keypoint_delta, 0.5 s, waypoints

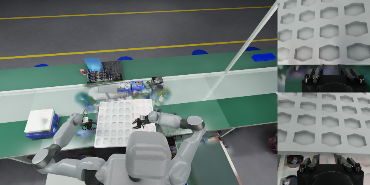R -21 1348 536, -57 82 5, -5 -9 99, 41. L -371 1348 527, 37 91 17, 6 16 -99, 40. Camera 1450, 2 82 57, 100 -3 0

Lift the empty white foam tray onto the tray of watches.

R629499539499498495499497504 L638500535505498497505496506
